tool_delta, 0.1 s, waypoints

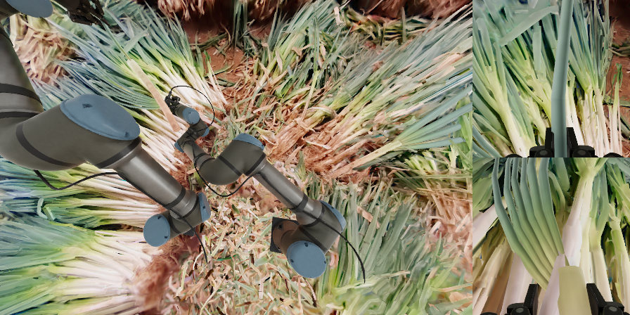R -494 737 514, -73 41 54, 45 -30 84, 48. L -580 381 662, -4 90 44, 88 -18 45, 13. Camera 947, -7 98 21, 100 7 0

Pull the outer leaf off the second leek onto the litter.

R513480494503502498499 L500500500500500500499
